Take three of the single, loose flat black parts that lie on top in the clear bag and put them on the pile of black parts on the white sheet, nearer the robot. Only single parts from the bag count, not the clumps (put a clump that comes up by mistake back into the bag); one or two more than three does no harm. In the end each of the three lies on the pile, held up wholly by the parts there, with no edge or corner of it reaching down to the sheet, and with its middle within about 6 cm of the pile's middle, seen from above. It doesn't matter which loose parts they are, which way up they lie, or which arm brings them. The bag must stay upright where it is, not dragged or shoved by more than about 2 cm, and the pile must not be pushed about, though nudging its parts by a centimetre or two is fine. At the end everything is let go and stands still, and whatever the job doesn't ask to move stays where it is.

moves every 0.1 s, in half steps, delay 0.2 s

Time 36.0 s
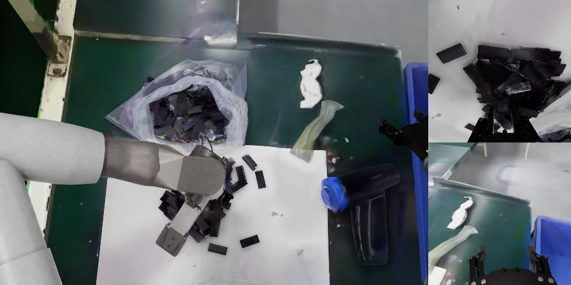C573 R602741338482559579598502521070e595730213 L505759299507599510417500556027e429653293

L504472509
L505468513
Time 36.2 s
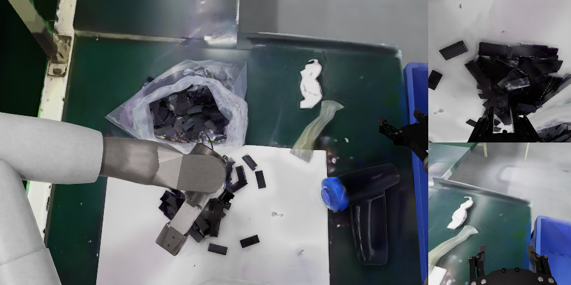C573 R602741338482559579598502521070e595730213 L506757299507599510417500556027e429652292

L506468515
L506468515
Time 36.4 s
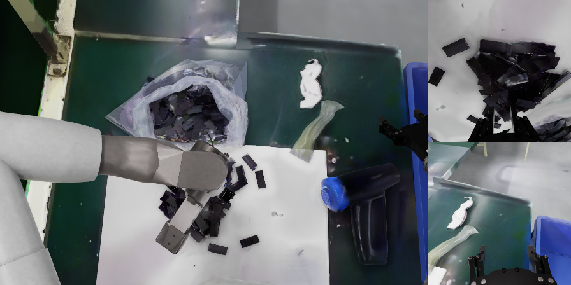C573 R602741338482559579598502521070e595730213 L506755300507599510417501556027e429651292

L506470515
L508472516
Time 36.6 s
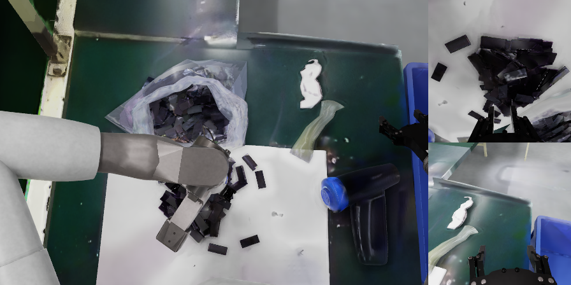C573 R602741338482559579598502521070e595730213 L507752301507599509417501556027e429649292

L512472519
L513472521
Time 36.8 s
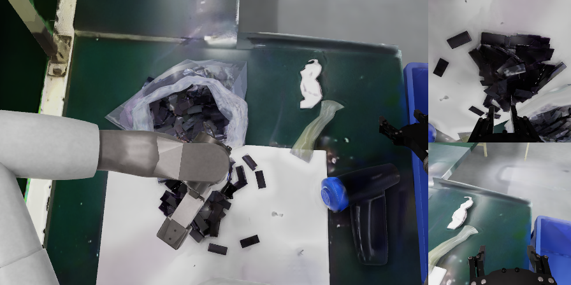C573 R602741338482559579598502521070e595730213 L507749302507599510417501556027e429648291

L513472521
L511474522
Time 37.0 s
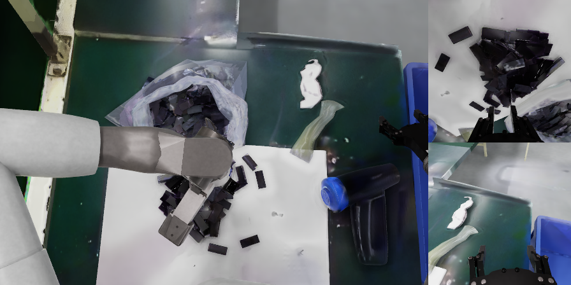C573 R602741338482559579598502521070e595730213 L508747303507599509417501556027e430646291

L513474521
L513472521
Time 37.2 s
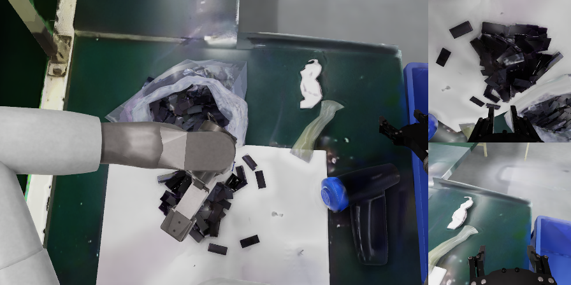C573 R602741338482559579598502521070e595730213 L509745305507599510417501556027e431645291

L508480516
L504490509
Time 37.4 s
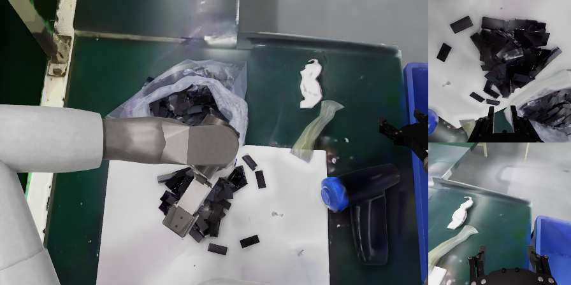C573 R602741338482559579598502521070e595730213 L510742306507599510417501556027e431644291

L501496504
L501496502
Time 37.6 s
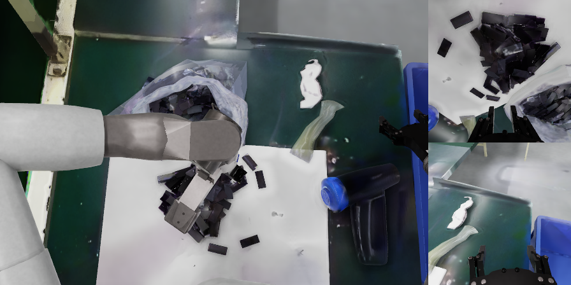C573 R602741338482559579598502521070e595730213 L511741307507599510417500556027e432643291

L501496502
L501496502
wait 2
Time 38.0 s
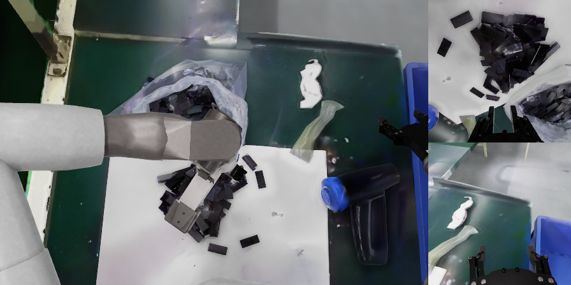C573 R602741338482559579598502521070e595730213 L511741308507599510417500556027e432643291

hold
hold
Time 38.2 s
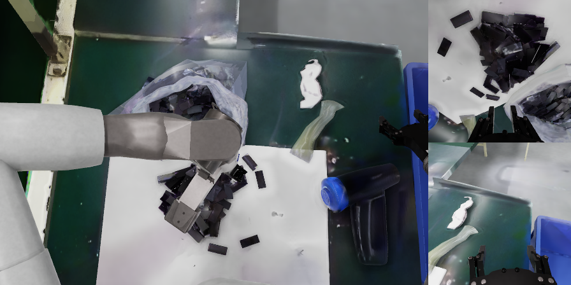C573 R602741338482559579598502521070e595730213 L511741308507599510417500556027e432643291

hold
hold
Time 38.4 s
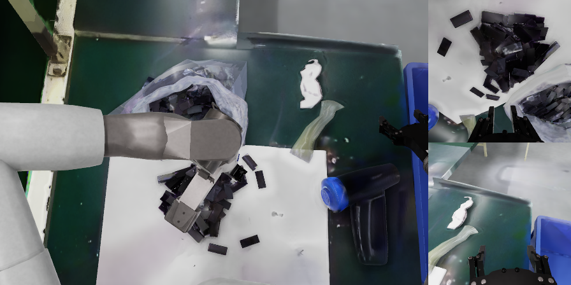C573 R602741338482559579598502521070e595730213 L511741308507599510417500556027e432643291

hold
hold
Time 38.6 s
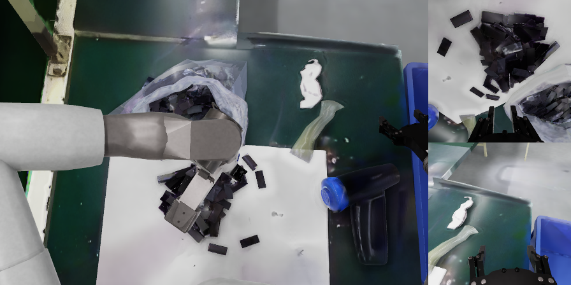C573 R602741338482559579598502521070e595730213 L511741308507599510417500556027e432643291

hold
hold
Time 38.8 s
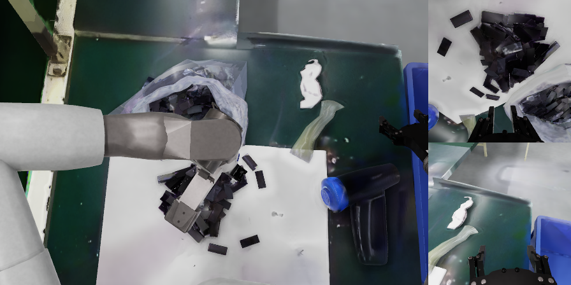C573 R602741338482559579598502521070e595730213 L511741308507599510417500556027e432643291

hold
hold
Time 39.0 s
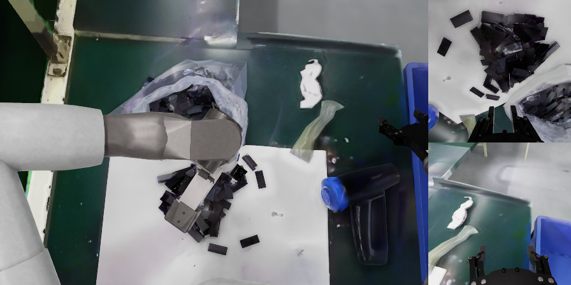C573 R602741338482559579598502521070e595730213 L511741308507599510417500556027e432643291

hold
hold
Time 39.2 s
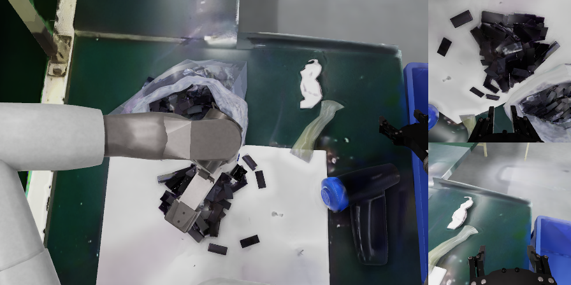C573 R602741338482559579598502521070e595730213 L511741308507599510417500556027e432643291

done
